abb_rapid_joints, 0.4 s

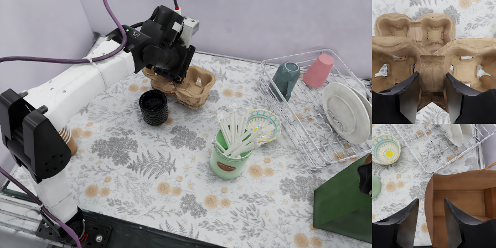R joints -15 46 65 -53 -11 -7, 228 -336 285, 84 -4 -54, -4 -100 0, 35. L joints -24 108 104 -44 -3 -5, 447 117 207, 63 -21 -74, -29 -96 2, 34. Camera -31 -23 750, 51 13 -85, 24 -97 0
T_ROB_R: MoveAbsJ [-15.2,46.2,65.5,-53.0,-10.9,-6.8], vmax, fine, tool0;
T_ROB_R: g_MoveTo 35.3;
T_ROB_L: MoveAbsJ [-24.1,107.8,103.8,-44.4,-3.4,-5.5], vmax, fine, tool0;
T_ROB_L: g_MoveTo 34.4;

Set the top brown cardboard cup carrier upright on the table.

T_ROB_R: MoveAbsJ [-14.8,48.2,69.2,-55.5,-10.3,-6.5], vmax, fine, tool0;
T_ROB_R: g_MoveTo 35.8;
T_ROB_L: MoveAbsJ [-28.0,101.2,104.0,-53.1,-7.2,-10.9], vmax, fine, tool0;
T_ROB_L: g_MoveTo 28.0;
